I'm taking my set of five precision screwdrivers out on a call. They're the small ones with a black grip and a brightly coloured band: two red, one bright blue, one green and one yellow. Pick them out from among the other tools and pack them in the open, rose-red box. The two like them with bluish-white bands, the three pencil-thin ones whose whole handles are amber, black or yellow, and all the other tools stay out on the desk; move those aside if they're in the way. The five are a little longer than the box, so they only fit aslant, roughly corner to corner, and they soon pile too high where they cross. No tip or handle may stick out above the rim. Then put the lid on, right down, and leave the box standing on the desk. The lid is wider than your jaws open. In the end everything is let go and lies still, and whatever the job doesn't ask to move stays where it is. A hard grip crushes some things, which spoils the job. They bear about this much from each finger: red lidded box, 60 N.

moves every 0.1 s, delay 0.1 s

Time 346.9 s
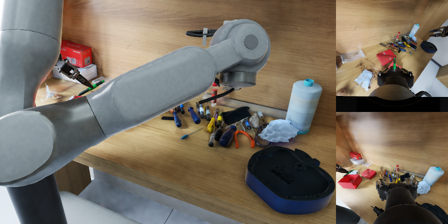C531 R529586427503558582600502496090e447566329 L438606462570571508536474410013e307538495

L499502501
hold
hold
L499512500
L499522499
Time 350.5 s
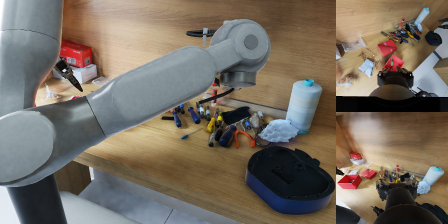C531 R529586427503558582600502496090e447566329 L430607457552586499543473414020e313534501

L504497499498498499500e499504497
L509495498496496498500e501509495
L515492497494494497500e502515493
L519490498492491496500e502519490
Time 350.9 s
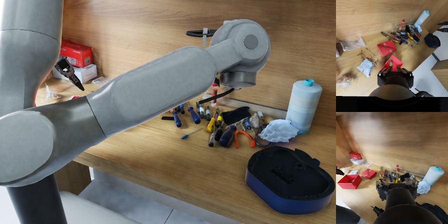C531 R529586427503558582600502496090e447566329 L432605457553585497546469417020e313537499

L522487499490489496500e503523486
L523486501488487496500e502526483
L524484503487485495500e501528479
L522484506485483496500e500530474
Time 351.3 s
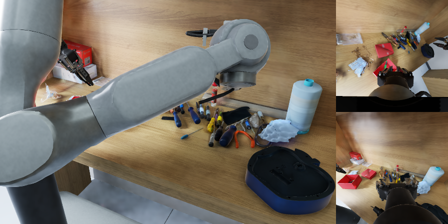C531 R529586427503558582600502496090e447566329 L440600456558581494556454431020e314546493

L520484508483482496500e500531470
L518485513481480496500e498530466
L512487516479479497500e497529462
L507490520479478498500e496528459
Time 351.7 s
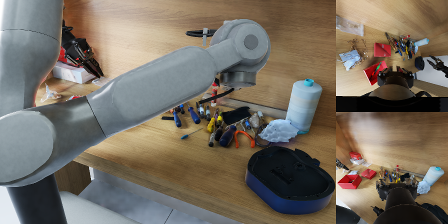C531 R529586427503558582600502496090e447566329 L447594458564576489568437462020e313558481

L501493523478478498500e495525456
L495497524477478499500e493522453
L488501527477477500500e493519451
L482504527477477500500e492515450
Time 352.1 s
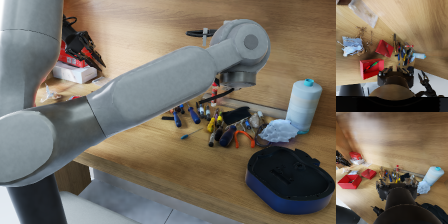C531 R529586427503558582600502496090e447566329 L447591466569571486572431505020e311567464

L476508527477477501500e491510450
L471512525478478501500e491507451
L467513523480479501500e491503452
L464515520481481502500e492500455
